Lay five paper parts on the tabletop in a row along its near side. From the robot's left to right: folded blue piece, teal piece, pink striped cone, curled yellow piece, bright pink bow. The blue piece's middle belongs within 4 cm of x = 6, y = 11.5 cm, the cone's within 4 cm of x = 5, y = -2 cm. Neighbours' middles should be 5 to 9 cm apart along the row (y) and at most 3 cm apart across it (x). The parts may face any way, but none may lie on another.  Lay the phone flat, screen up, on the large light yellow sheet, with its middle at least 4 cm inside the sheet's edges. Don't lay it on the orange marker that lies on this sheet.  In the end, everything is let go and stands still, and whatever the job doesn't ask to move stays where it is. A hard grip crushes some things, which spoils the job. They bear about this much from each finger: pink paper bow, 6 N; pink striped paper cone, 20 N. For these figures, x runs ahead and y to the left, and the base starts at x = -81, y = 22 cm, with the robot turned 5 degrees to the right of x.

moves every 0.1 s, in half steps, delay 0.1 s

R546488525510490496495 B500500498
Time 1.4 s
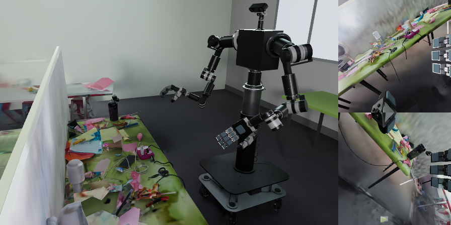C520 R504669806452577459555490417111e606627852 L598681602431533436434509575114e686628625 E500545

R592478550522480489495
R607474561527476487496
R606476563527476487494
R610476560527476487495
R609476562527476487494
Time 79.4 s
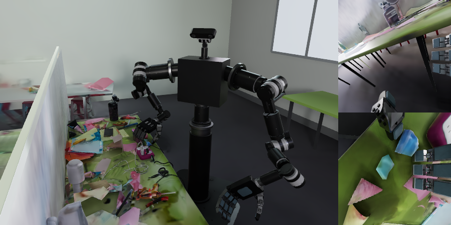C520 R461713673490598514596505529060e451632754 L591720494487533406402509517114e645668568 E500545

hold
hold
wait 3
R499452498
R501404497501498502500
R505392497507490505500
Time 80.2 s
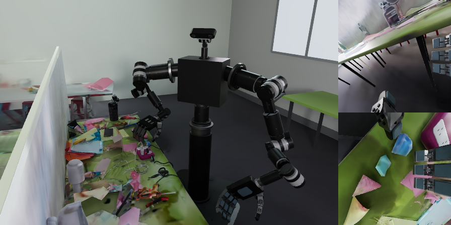C520 R462702673489598515595506529059e449627757 L591720494487533406402509517114e645668568 E500545

R509390491512484509500
R510390490513480511500
R511392492514478513500
R508438493507488505500
R504488498
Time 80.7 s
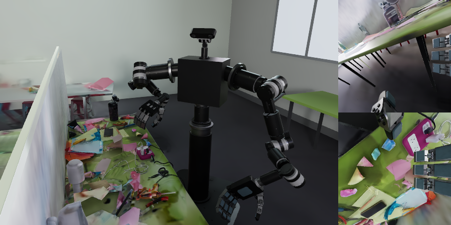C520 R464676671477595522589511544059e444613763 L591720494487533406402509517114e645668568 E500545

hold
hold
hold
hold
hold
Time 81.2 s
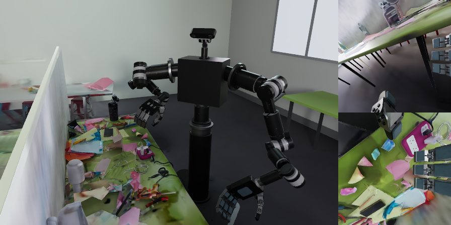C520 R464676671477595523589511545059e443612764 L591720494487533406402509517114e645668568 E500545

hold
hold
hold
hold
hold
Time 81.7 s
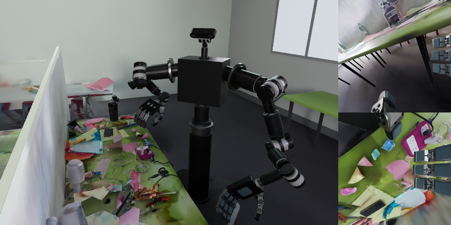C520 R464676671477595523589511545059e443612764 L591720494487533406402509517114e645668568 E500545

hold
hold
hold
hold
hold
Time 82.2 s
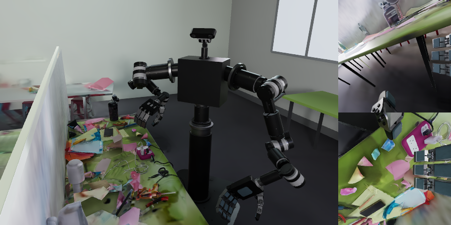C520 R464676671477595523589511545059e443612764 L591720494487533406402509517114e645668568 E500545

done
